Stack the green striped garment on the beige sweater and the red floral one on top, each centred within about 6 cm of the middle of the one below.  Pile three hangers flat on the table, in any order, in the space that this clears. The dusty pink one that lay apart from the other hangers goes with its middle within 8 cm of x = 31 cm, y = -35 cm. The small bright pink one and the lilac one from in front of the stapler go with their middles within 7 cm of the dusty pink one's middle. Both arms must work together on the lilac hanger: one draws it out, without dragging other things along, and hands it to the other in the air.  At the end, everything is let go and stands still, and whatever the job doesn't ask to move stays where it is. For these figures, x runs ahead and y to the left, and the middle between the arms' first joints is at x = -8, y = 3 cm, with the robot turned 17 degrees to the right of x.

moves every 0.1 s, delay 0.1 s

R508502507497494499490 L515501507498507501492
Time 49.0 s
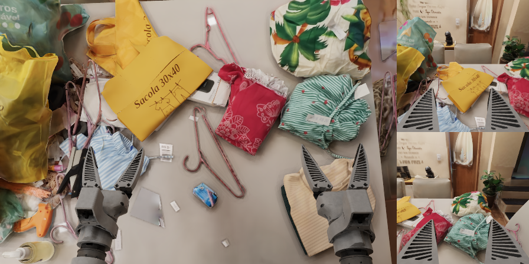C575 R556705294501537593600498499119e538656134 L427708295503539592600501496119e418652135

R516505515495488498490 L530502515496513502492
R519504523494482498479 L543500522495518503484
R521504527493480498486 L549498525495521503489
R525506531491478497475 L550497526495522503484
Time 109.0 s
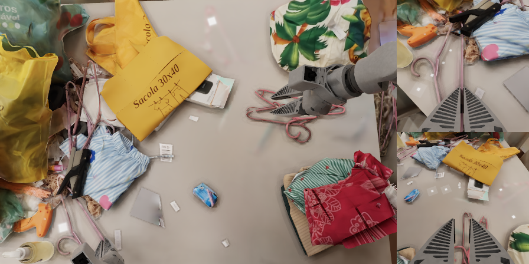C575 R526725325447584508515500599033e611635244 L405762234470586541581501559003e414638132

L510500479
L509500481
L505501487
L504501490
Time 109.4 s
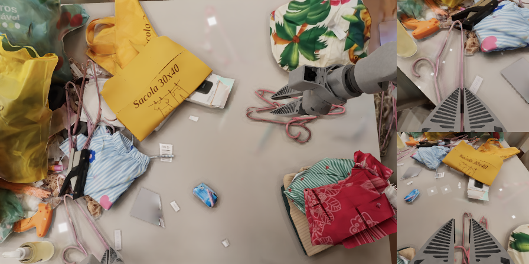C575 R526725325447584508515500599033e611635244 L409762228469586540580501560003e416633130

L504500491
L505500491
L503500491
L503500492
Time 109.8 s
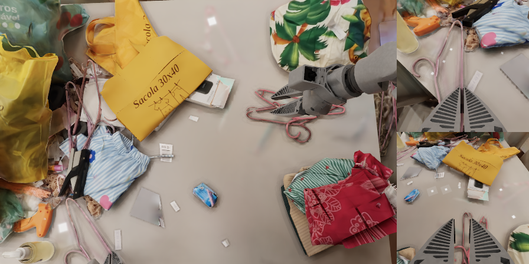C575 R526725325447584508515500599033e611635244 L410762226469586540580501560003e416631130

L503500493
L503501493
L502501493
L501500495
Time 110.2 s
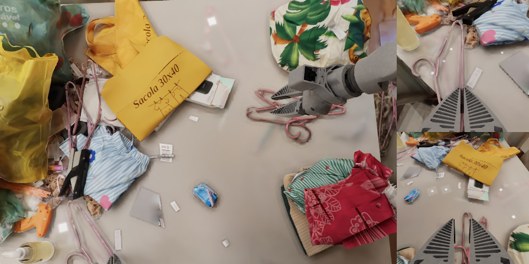C575 R526725325447584508515500599033e611635244 L412762224469586540580501560003e417629130

L500500497
L499500498
hold
hold
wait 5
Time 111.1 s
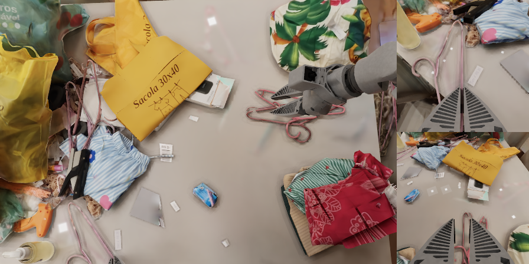C575 R526725325447584508515500599033e610635245 L412762223469586540580501560003e417627129

R490500495500499500500 L506484502
R481500491500498499500 L512469504
R476499488 L518457509499503500497
R475499489500498499500 L521452513499507500497
R475499489 L522463524499516500497
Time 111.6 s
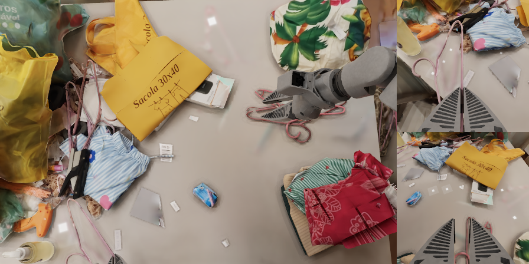C575 R519725322447585507513500599033e610635247 L417749226470586541581501558003e415622129

R475498489500498499500 L521478531499523500497
R476499488500497499500 L519487536500526500497
R475499489 L520491538501526499497
R475499489500498499500 L518493533500523499497
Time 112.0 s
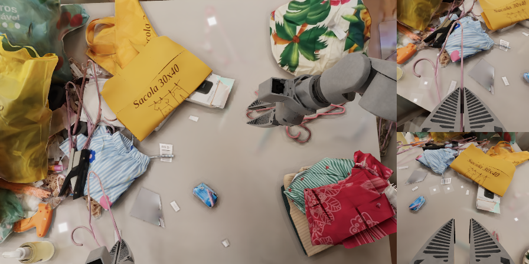C575 R508724317448585506510499599033e607635251 L424740239485586548596502527003e404623133

R476499488500497499500 L516493529500519499497
R475499487500497499505e490508512 L516492531501520500497
R475499488500498499505e490509512 L516492534501523500497e466539525
R476505483 L518491538501525500497
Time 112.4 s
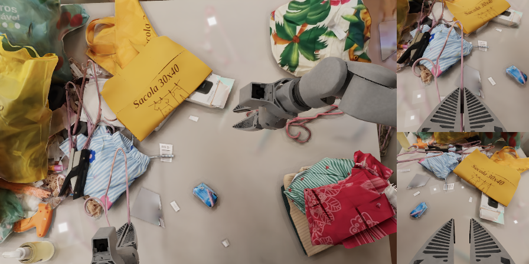C575 R498723314449586505507498600036e604636256 L430738250500587549600501499003e394636141

R476504484499498499500 L517491541502527501497
R476501487500497499500 L518491541502527501497e458547556
R476501487 L516493539501527501497e449530569
R485501492 L513494538502527502497
